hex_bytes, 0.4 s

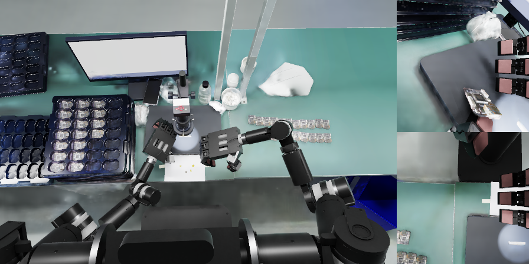R 126 1249 313, -27 54 -79, -47 65 60, 71, tips -29 89 164, -14 164 189, -20 188 165, -18 207 137. L -155 1429 472, 68 69 25, 32 4 -95, 60, tips -22 -98 159, -20 -156 169, -27 -182 147, -26 -200 119. Camera 1466, 1 94 34, 100 -1 0

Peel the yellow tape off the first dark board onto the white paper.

8008008008008008006438008008008008008008008008008008008007F89007D08028008066937E680F81186474C88B87475187A87175286F
